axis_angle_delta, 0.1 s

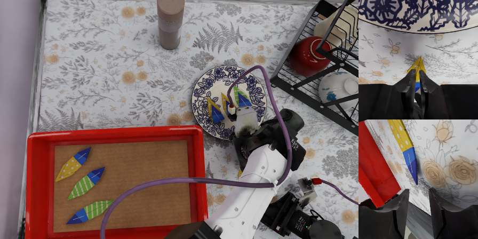R 143 -33 23, 40 63 -66, -35 -56 -75, 32. L 272 -1 26, -2 1 -100, 28 -96 -2, 6. Camera 294 213 723, 13 -5 -99, 2 -100 5

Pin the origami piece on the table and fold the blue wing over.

right position: 0.9 0.5 -0.3; rotation: 0.84 -0.41 0.36 1.2; gripper: 3.1
left position: 0.4 -0.4 -2.1; rotation: -0.38 -0.35 -0.86 0.6; gripper: 0.5
